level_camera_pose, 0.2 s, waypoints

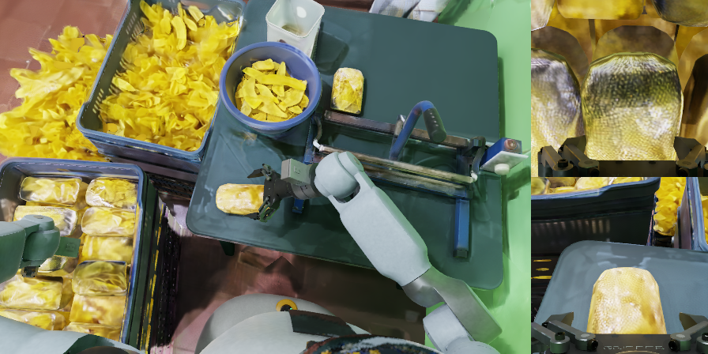R -52 983 288, -70 71 4, 7 2 100, 103. L -618 1054 152, -50 87 3, -5 1 -100, 84. Camera 1027, 0 94 33, 100 0 0
R487746322430571504507502600103 L346764288450587503495501400084

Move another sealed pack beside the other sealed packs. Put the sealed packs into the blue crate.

R489740324426566513513495599103 L345765287450587503495500400099
